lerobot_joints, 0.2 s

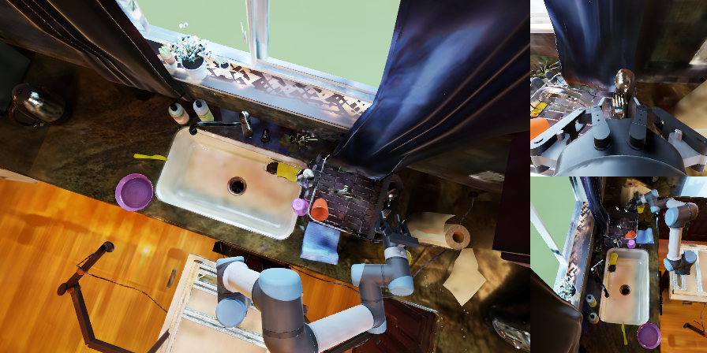R joints -249 -63 97 -147 -37 -62, 552 -501 201, 83 7 -55, 9 -100 0, 51. Camera 396 -20 1271, 15 5 -99, 30 -95 0
{"j1.pos": -248.7, "j2.pos": -63.2, "j3.pos": 96.9, "j4.pos": -146.9, "j5.pos": -36.5, "j6.pos": -61.8, "grip.pos": 60}

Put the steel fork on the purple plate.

{"j1.pos": -247.9, "j2.pos": -62.5, "j3.pos": 96.5, "j4.pos": -148.1, "j5.pos": -36.8, "j6.pos": -60.9, "grip.pos": 60}
